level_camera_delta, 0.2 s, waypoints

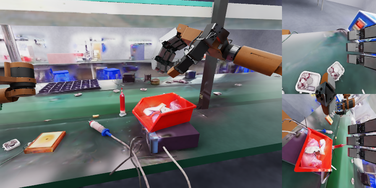R 94 85 443, -47 85 -23, 3 -24 -97, 69, tips -133 -46 136, -172 -125 131, -147 -153 129, -123 -179 116. L -640 318 387, 23 86 -45, -70 -17 -69, 68, tips -131 55 133, -162 133 129, -137 160 128, -111 184 116. Base. Camera 364, 0 35 94, 100 0 0

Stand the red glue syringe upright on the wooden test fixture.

R500500500500500500499t500500500i500500500m499500500r500500500 L501490501500500500499i500500500m500500500r499501500 B500500500
